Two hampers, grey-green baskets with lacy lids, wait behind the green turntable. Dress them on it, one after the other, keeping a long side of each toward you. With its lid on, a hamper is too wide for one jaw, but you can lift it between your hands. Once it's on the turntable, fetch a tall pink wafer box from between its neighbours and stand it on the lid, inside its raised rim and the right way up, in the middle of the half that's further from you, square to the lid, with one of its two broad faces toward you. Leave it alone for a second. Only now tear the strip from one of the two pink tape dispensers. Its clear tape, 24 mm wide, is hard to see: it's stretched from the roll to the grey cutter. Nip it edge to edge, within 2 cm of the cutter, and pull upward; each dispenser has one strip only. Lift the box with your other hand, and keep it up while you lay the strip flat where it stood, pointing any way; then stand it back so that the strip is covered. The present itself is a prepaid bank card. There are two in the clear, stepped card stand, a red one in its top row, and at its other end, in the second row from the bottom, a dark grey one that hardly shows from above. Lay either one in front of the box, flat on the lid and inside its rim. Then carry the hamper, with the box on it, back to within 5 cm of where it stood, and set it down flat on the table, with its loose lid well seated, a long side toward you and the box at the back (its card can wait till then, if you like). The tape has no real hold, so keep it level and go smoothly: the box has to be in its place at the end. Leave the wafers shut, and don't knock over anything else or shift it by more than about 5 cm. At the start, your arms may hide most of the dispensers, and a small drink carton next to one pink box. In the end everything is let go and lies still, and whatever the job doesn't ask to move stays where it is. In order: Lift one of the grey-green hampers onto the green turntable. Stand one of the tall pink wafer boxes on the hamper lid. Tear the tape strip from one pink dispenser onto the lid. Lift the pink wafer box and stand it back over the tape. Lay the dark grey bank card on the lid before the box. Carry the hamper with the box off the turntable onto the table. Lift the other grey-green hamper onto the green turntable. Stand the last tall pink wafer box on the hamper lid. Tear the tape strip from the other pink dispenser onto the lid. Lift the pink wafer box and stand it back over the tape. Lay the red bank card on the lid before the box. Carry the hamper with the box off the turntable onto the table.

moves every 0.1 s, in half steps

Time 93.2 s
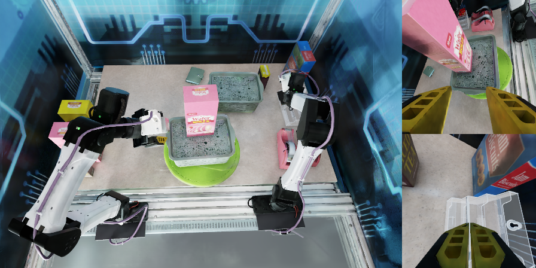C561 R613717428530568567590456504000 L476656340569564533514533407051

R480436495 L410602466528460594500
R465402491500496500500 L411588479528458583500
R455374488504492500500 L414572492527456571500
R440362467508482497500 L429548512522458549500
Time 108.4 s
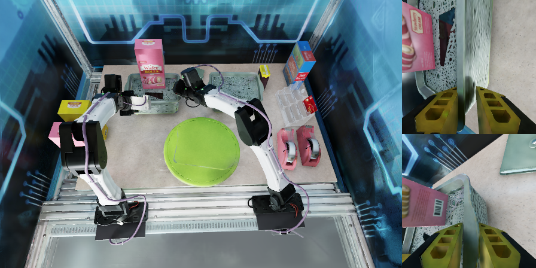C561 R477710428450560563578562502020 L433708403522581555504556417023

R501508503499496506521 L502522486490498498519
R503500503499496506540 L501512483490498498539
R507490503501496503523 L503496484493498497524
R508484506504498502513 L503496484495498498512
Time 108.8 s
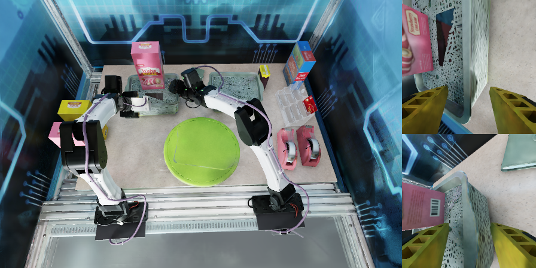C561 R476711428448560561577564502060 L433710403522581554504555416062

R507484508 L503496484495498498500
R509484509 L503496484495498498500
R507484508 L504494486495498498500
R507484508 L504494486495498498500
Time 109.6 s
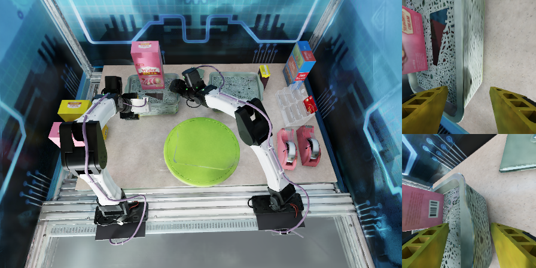C561 R477711428448560561577564502061 L433711400522583551505551414062

R501486503 L502490501
R497484501 L501494503
R497482501 L501496503
R497482501 L503498503
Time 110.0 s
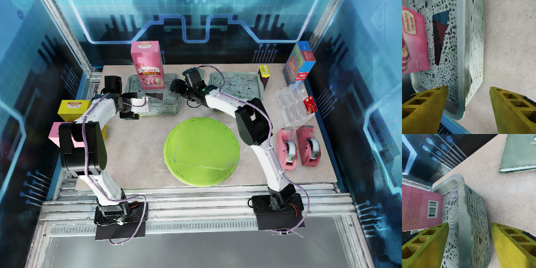C561 R477711429448560561577564503061 L433710400522583552505552415062

R498484499 L503498503
R498486499 L501498503
R498490499 L501498503
L501498503
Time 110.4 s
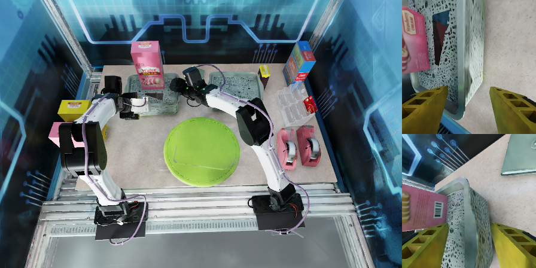C561 R477709429448559562576564504061 L433710400522583552505552415062

L501496503
R501504498 L501498503
R501504498 L501498503
R501504498 L501498503
R501504498 L501498503
L501498503
L501498503
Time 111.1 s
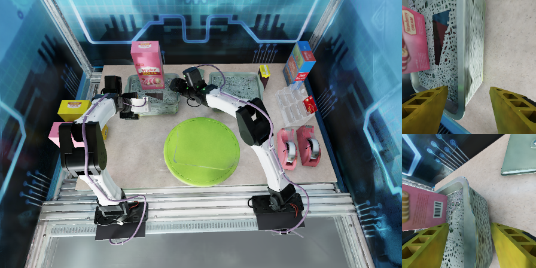C561 R477709429448559562576564504061 L433710400522583552505552415062

L501498503
L501498503
R504492502 L502488501
R507486503 L503480497
R519470506 L507462490
R532454508 L508446482
R545434512 L511426476500498500500
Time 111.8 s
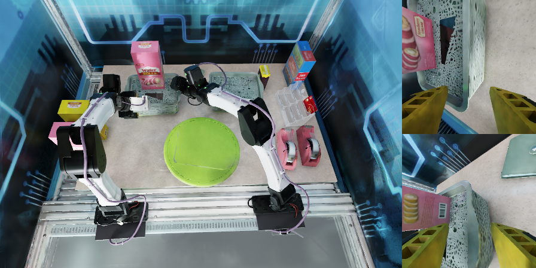C561 R478706429447558562576565504061 L433706399522582553505553415062

R552422510 L513418471497496497500
R570424505 L528426477492486488500
R581424501 L538440484488476479500
R613440498496498498488 L567470502480462462488
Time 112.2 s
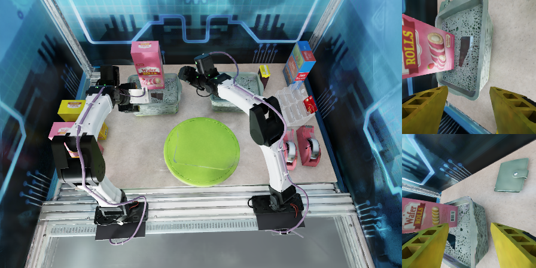C561 R490691431447556564575566505059 L439691398524579556513554417059

R641464493493500497488 L589492516476448447488
R663498490490500493493 L612508533473438438493
R666514492492498494500 L625522548470430430500
R663520488491496496500 L631526565469426427500
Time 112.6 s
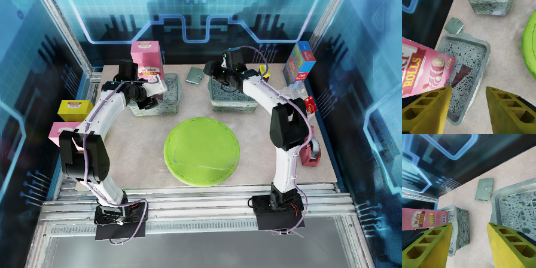C561 R518686432451557566576565500050 L458689400534577553546535419051

R658516486493494497500 L631518579473424424500
R655506487496494498500 L628506591477422424500
R653506481496494498500 L627502597477422424500
R652514479496494500500 L623502602475422423500
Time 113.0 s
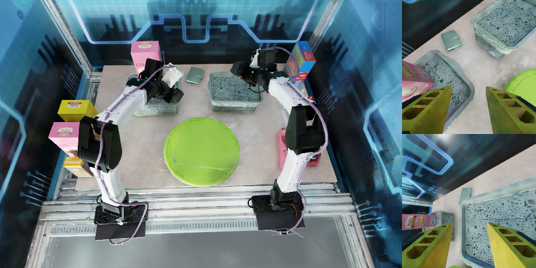C561 R547685432453557568576565498050 L482690409544571554577501436051

R650522478495492502500 L621506605474424422500
R640544476492492503500 L613512606471426423500
R630560475491490505500 L608518606468428424500
R592584476490488507500 L597528601467430428500
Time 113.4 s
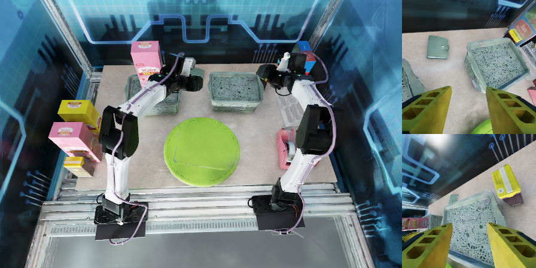C561 R573688430455556570576565496050 L502690422552563558585462464051

R562602480491486509500 L587538594466434430500
R524612487491486509500 L562558576470444440500
R503612497491488509500 L542572563476452452500
R492582503495490506500 L520578548485466469500
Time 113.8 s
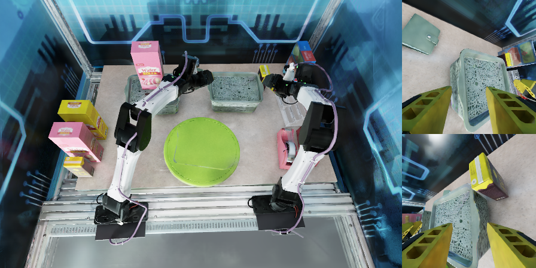C561 R579700427452556567574567497050 L512697430555558560576436493051

R495552506498494505500 L510574542495474482500
R497532507498496504500 L504556535501482492500
R498532505496496505500 L501546527505488498500
R497536501493496506500 L497548521504490502500
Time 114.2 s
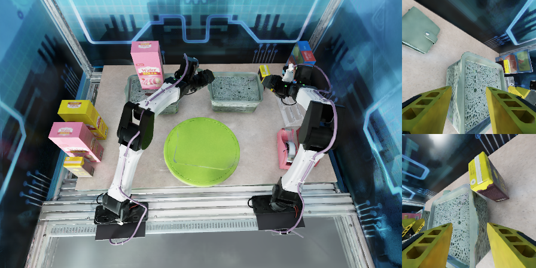C561 R579700428451555568574567499050 L514698432556555562571430497051

R496538500491496505500 L496554518502490505500
R498536499492498503500 L495556515500492504500
R500524500495498502500 L495556515499492506500
R500508500 L495554511499494506500
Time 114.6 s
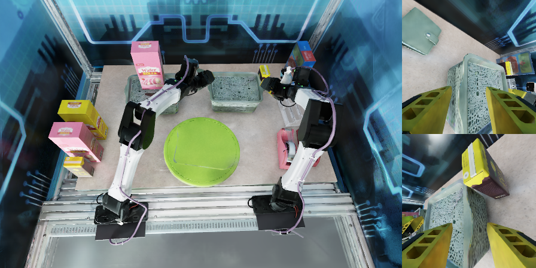C561 R579705428449556565573568498050 L514700433555554564571430498051

L497538507498494504500
L498512504
L500492504
L501486503
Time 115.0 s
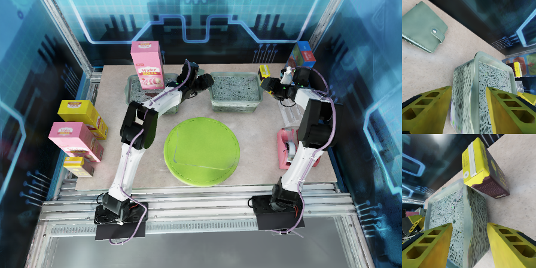C561 R578705428449556565573569499050 L513707434552556564573432501051

L500490500
L501492498
L501494498
L501492498
L501494498
L501494498
L501494498
L501494498
L501494498
L501494498
L501494498
L501494498
R496508500 L505500498
R489518500 L510506498
R479532497 L516516498
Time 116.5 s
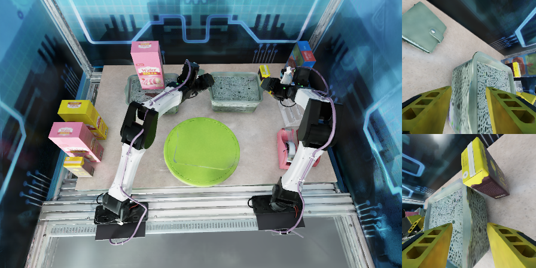C561 R579705428449556565573569498050 L514706434552556565573431500051

R470542498 L521526498
R469548495 L522536499
R468550494 L523544504
R477536496 L519550506
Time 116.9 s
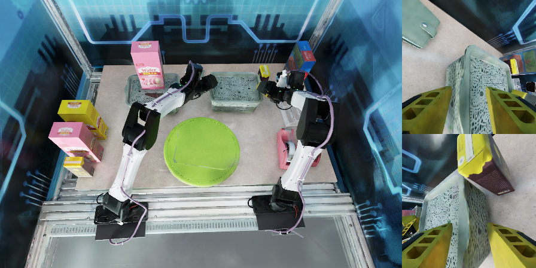C561 R575711428447556564572569499050 L518707432554555564572431499051

R489522500 L516556509
R494514499 L507548510
R495514498 L501534512
R486516496498504499480 L507524514502496501480
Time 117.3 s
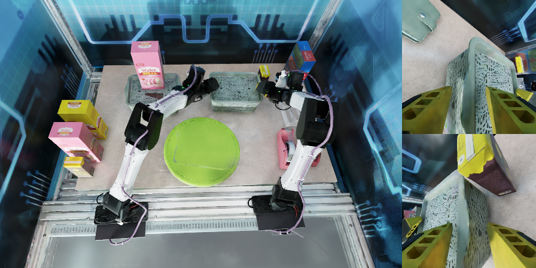C561 R575711428448555565573569500046 L519710432553556563573431500046

R478516495498504499480 L514522513502496501480
R476514494498502499474 L517522512502496501475
R482516492496504500484 L517520512502498501485
R490518489494504499476 L510516511502498501475
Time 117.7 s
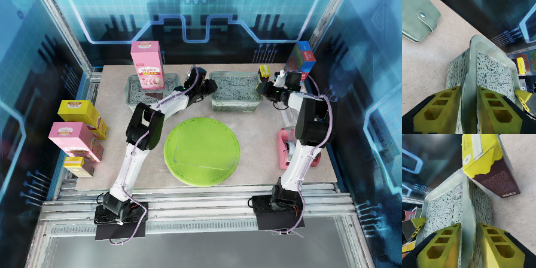C561 R573711429448554566573569501024 L520711432552556564573432501024

R488518488494502499476 L511516509502500501477
R489518486494502499477 L512516508500500500478
R489518486494502499490 L512516508500500500478
R489518486493502501490 L512516508
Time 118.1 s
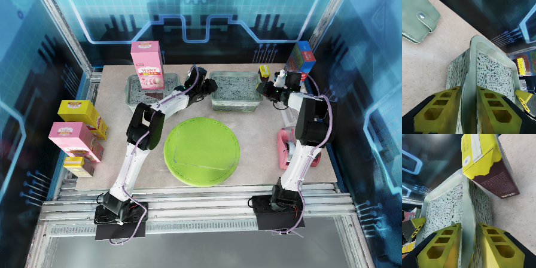C561 R573711430449554567573568500024 L520711433552556565573432500023

R494500489495500496490 L506494507503500503490
R500484491498498490490 L499472508506500507490
R497466492500498491490 L499450508509500504490
R492450494503496493490 L498430510513500501490
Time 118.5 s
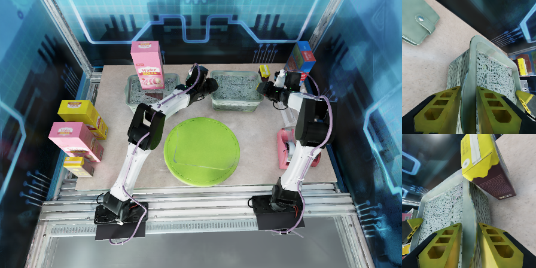C561 R574710430452555568575566500023 L521711434550557565575434500023

R486416492505496498490 L494396508515500496490
R482382492509494500490 L492360507519500493490
R478342486510494502490 L487324499519500491490
R473310481511492505490 L481288494520500489490
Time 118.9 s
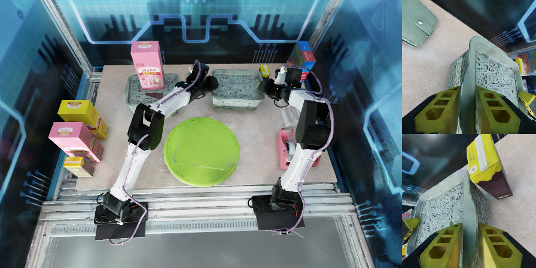C561 R574706429456559567578562498021 L521707433550559564576435501022

R461304460512490508490 L469278471520500489490
R452314441511490509490 L459286449519498491490
R436354409508490512490 L445326418514498493490
R429390391504488511490 L437366397510496492490
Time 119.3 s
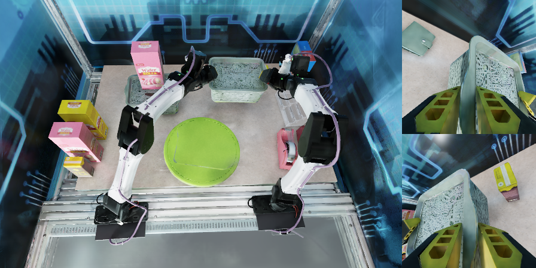C561 R569683422455556570579562501021 L516684426549556567576435498022

R420428370501488512490 L429406376508496493490
R419448363502488510490 L431430370509496489490
R420452361507490510490 L432436368512496488490
R420444365508490510490 L432432373517496488490
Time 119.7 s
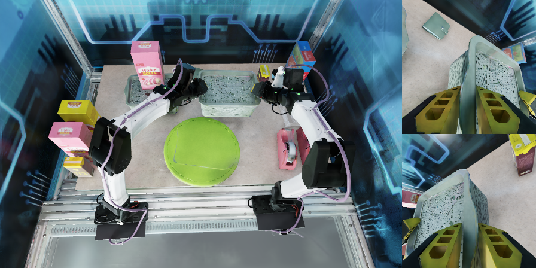C561 R558681400453559566578562500021 L505682403547560565577437502021

R419438367512490512490 L433428376519496487490
R419438369512492512490 L433430376518496484490
R418440366511492514490 L433434376518496484490
R415442367510492516490 L436438375516494483490
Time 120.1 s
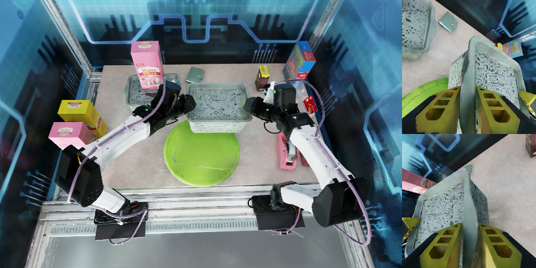C561 R547677380452557567579562504021 L493678382546557568577437501021

R418448371509492519490 L439444378515494482490
R417458373505492522490 L441454379513494482490
R429478391503492523490 L454476398509494480490
R438494408500494524490 L466494419508496477490
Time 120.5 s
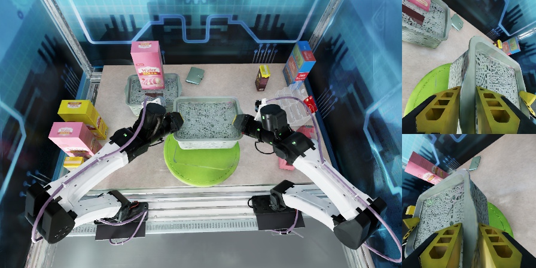C561 R536677361451554568578562507021 L483677362544556570578437501021

R452512441500494524490 L485512451508496477490
R462520463502494525490 L496520474511498476490
R471520482505494524490 L503520493512496479490
R475512493506496520490 L507514503514498480490
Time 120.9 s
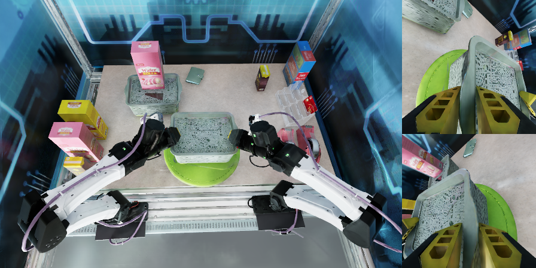C561 R534689355451559564578562503020 L481688355543560567579438505021

R479490497509496519490 L506492507515498481490
R483478499508496517490 L505480509515498482490
R486476498504496515490 L503480508511498485490
R488484492501496512490 L499488502508498488490
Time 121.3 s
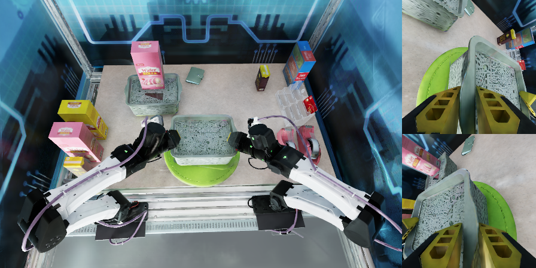C561 R534693354451559564579562503020 L481692355543561567579438505021

R493492490498496510520 L494496499505498489520
R499500488497496507520 L489504495501498492520
R501490487497494507540 L486494496501498492539
R508480493498496505523 L484486493502500495523
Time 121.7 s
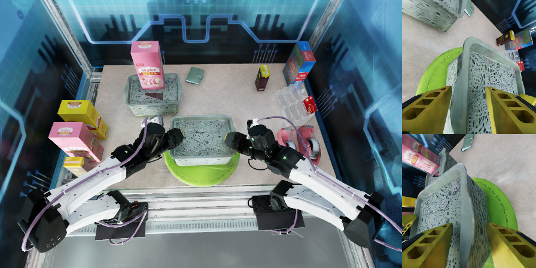C561 R533694352449560561577563503055 L481692355544560567578437505056

R507474494502498505512 L484488493502500496512
R507472499 L484490493
R504470500505500504500 L484494493
R504472502505500504500 L485496493
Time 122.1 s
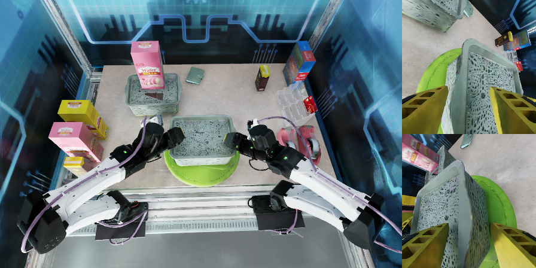C561 R533694352448561560577563502061 L480691355544559568577436505061

R504470502505500504500 L485496493
R503470503506500505500 L488498492
R503470503506500505500 L491506491
R500474504505500504500 L494512493
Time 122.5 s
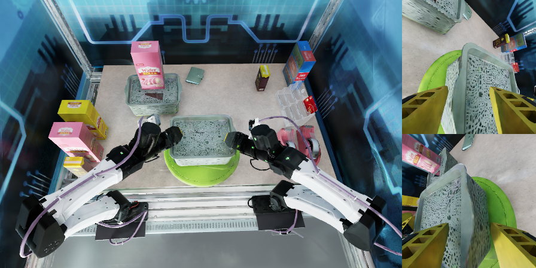C561 R534692352448560561576565503061 L479689355545557569576435505061

R498484504 L495512496
R499494502 L497510497
L497510497
L498508499
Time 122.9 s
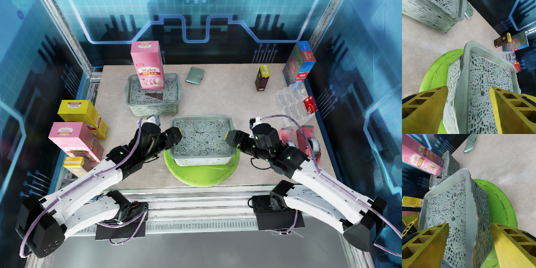C561 R534690352447559562576565503061 L479690354545558568576435505061

L498506499
hold
hold
hold
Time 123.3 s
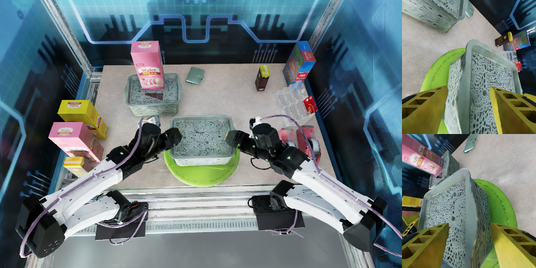C561 R534690352447559562576565503061 L479691354545559568577436505061

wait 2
R502496501 L495490502
R502490501 L489484504
R504486502 L478470505
R504484500 L471456507
R503490499 L468432508
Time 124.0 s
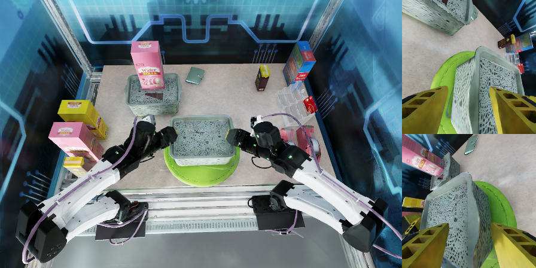C561 R534688353448558562576565503061 L473690355542560568577437508061

R502496496 L473408507503502499500
L469412501498492504500
L463430494491480509500
L436472491483458519531
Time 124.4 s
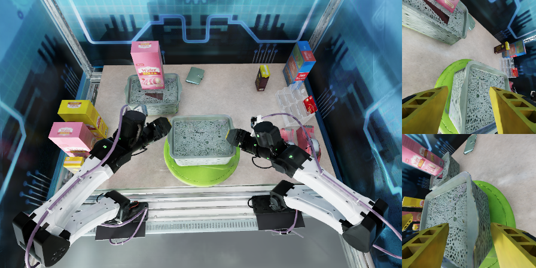C561 R535689352448559562576565503061 L468677356539560570577438511069

L409502492475438526531
L383528496470422533516
L371536494468414536500
L358534493472408538500
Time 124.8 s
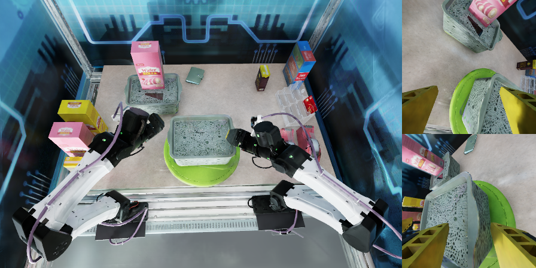C561 R535688352448559561576565503061 L457681356512572568578451539092

L353528491476406539500
L347522488477404542500
L348520486478406543500
L350518483479408546500
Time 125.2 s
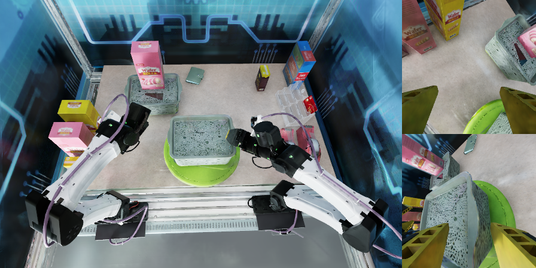C561 R535688352448559561576565503061 L437688356471580552559472576092

L351514479479410546500
L359508478480412548500
L363504478480416548500
L383500478482428545500
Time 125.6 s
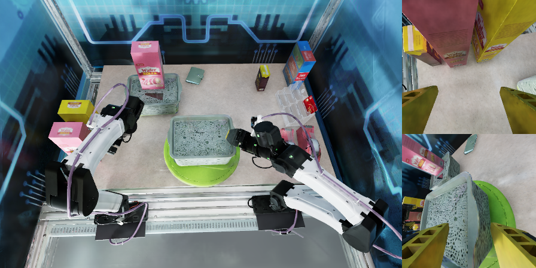C561 R535688352448559561576565503061 L413695355437576517519493598092

L398494478484440541500
L434482481490462531500
L461476485494480524500
L480472486495492520500
